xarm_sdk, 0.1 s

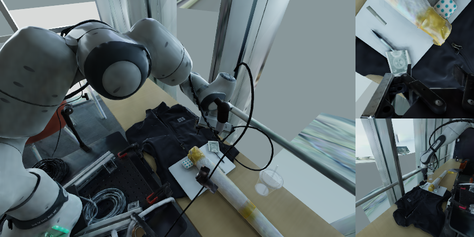R 657 -11 144, -12 8 -99, -64 75 14, 75. Camera 210 -383 804, 43 58 -69, 81 -59 0
arm.set_servo_cartesian([656.6, -10.9, 144.0, 171.9, -2.5, -139.3])
arm.set_gripper_position(732)

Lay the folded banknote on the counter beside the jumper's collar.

arm.set_servo_cartesian([685.2, -30.2, 120.8, 171.8, -3.6, -135.1])
arm.set_gripper_position(735)
